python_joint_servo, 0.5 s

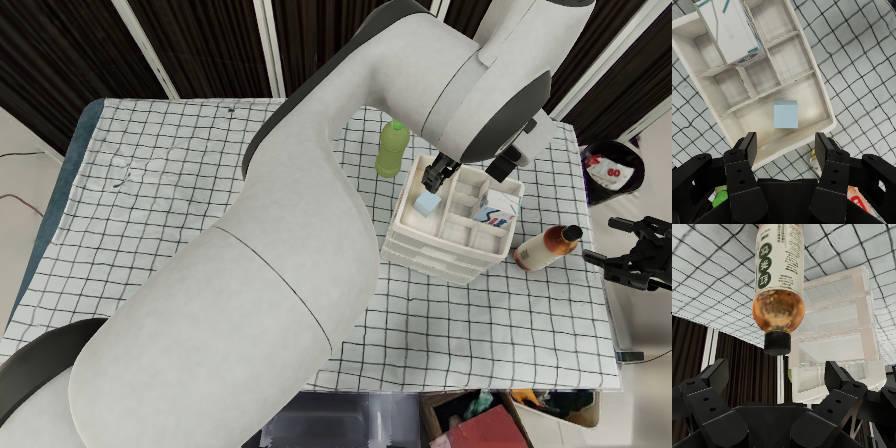R joints -13 16 -29 -120 68 108 4, 535 -480 223, 52 62 -59, -76 64 0, 85. L joints -35 30 0 -71 0 101 47, 580 -161 327, 1 0 -100, -79 61 0, 52. Camera 261 -10 861, 36 3 -93, 10 -99 0
right.servo_j([-0.223, 0.286, -0.513, -2.089, 1.185, 1.889, 0.075])
right.gripper.move(0.085)
left.servo_j([-0.610, 0.527, -0.006, -1.242, 0.008, 1.771, 0.824])
left.gripper.move(0.052)

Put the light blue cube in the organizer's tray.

finish()
